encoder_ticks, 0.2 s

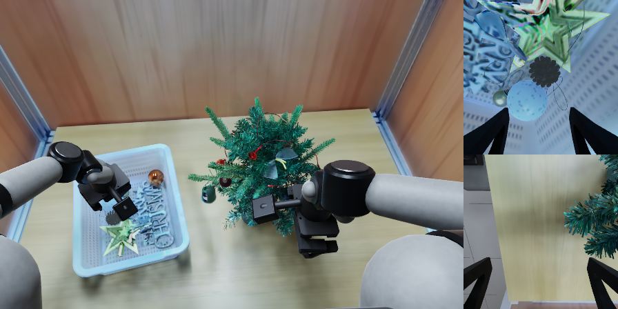R joints -54 74 -76 -142 -6 57 -57, 294 -171 258, -2 1 -100, 100 2 -2, 89. L joints -42 43 -57 -73 -50 -21 -58, 470 278 101, 8 12 -99, -67 74 4, 55. Camera -17 -12 882, 63 -3 -78, -3 -100 1
1430,2890,1188,428,1985,2700,1396,89,1573,2536,1394,1213,1484,1814,1392,55

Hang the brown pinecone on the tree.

1430,2890,1188,428,1985,2700,1396,89,1592,2511,1403,1254,1451,1792,1418,57
